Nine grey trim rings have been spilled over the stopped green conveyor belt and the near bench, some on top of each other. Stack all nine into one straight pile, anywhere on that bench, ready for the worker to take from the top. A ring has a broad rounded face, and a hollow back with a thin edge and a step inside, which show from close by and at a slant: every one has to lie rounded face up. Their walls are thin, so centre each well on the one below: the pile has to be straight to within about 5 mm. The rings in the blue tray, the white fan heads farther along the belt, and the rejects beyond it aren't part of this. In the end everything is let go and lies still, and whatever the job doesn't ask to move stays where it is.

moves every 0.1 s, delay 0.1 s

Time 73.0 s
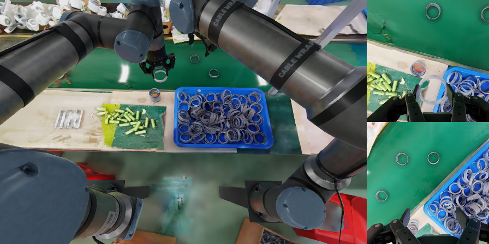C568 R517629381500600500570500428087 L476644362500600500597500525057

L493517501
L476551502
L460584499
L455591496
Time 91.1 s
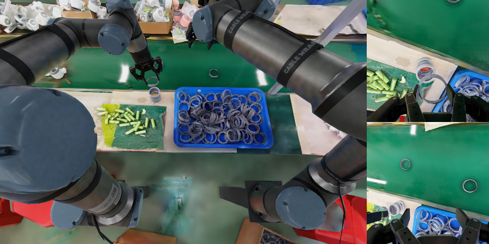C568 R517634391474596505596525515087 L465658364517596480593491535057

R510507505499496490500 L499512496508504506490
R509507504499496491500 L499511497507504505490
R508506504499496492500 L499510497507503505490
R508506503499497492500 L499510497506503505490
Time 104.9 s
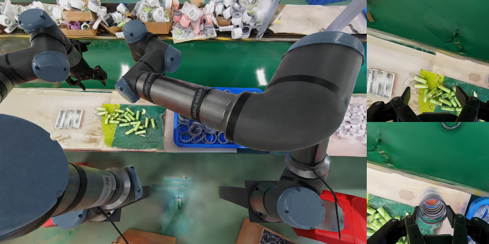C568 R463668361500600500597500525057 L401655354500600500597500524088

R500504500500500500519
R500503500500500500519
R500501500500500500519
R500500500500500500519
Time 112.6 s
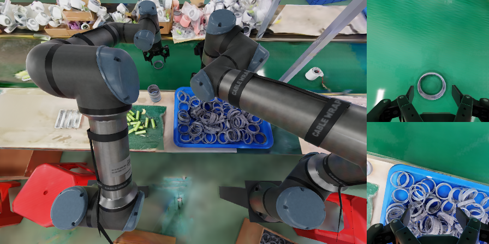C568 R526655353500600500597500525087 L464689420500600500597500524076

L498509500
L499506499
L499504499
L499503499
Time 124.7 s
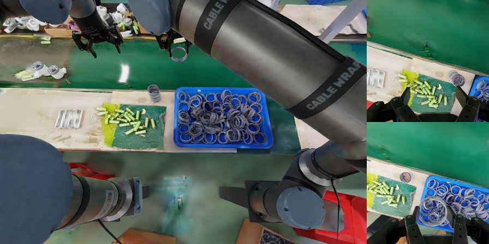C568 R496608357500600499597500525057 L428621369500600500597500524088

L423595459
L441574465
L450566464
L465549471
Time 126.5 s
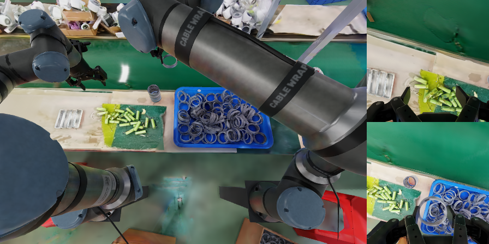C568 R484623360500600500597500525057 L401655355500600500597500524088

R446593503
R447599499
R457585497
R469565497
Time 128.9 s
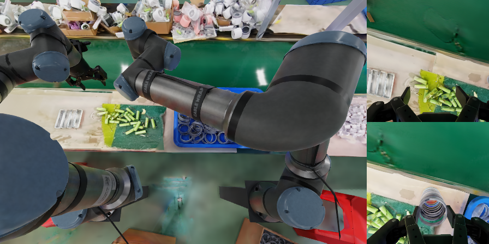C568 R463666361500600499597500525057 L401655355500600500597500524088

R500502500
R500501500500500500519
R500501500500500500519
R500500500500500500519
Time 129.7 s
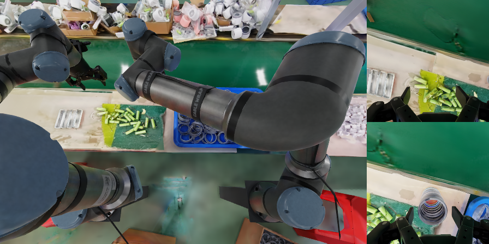C568 R463666361500600499597500525075 L401655355500600500597500524088

R500448501501500500512
R500443492
R500441484
R500440470
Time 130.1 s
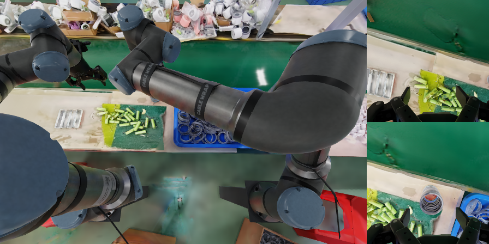C568 R463656361500600499597500525087 L401655355500600500597500524088

R499439458
R500453464
R500467473
R501481484
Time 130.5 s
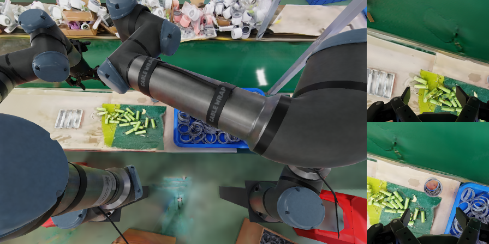C568 R462643353500600500597500525087 L401655355500600500597500524088

R500489492
R500494496
R500496498
R500497499
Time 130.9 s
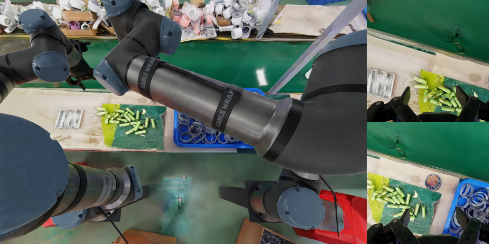C568 R462640350500600500597500525087 L401655355500600500597500524088

hold
hold
hold
hold
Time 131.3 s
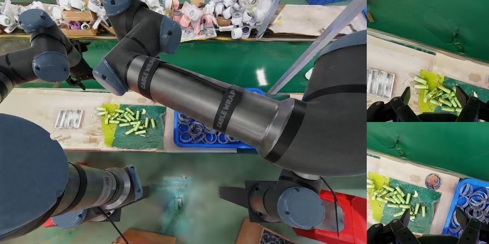C568 R463639350500600500597500525087 L401655355500600500597500524088

hold
hold
hold
hold
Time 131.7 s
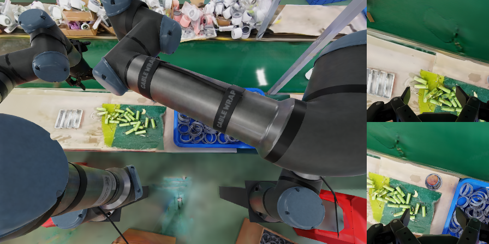C568 R462639350500600500597500525087 L401655355500600500597500524088

hold
hold
hold
hold
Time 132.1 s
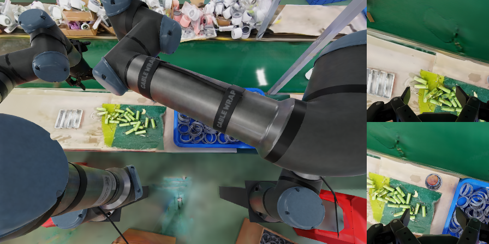C568 R462639350500600500597500525087 L401655355500600500597500524088

hold
hold
hold
hold
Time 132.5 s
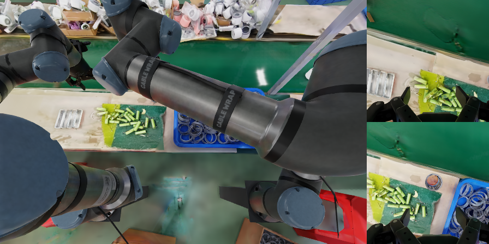C568 R462639350500600500597500525087 L401655355500600500597500524088

done
